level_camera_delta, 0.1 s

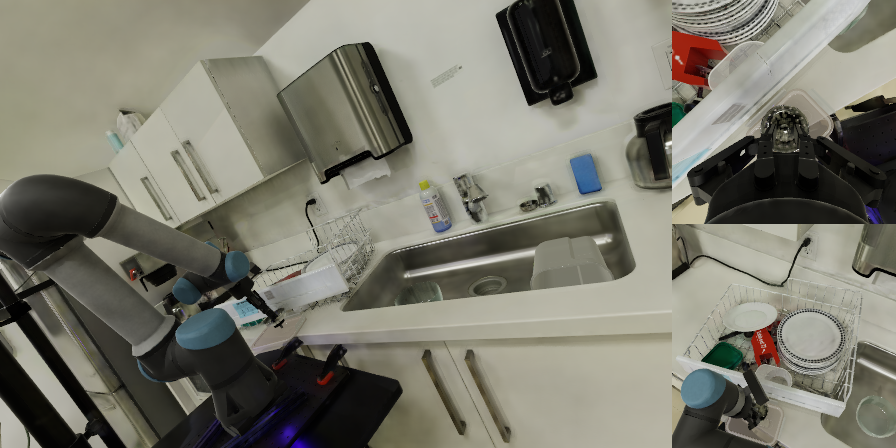R -415 354 1016, 24 96 12, 43 1 -90, 30. Camera 572, -9 18 98, 89 45 0

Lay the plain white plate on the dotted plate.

R497484500500500500501
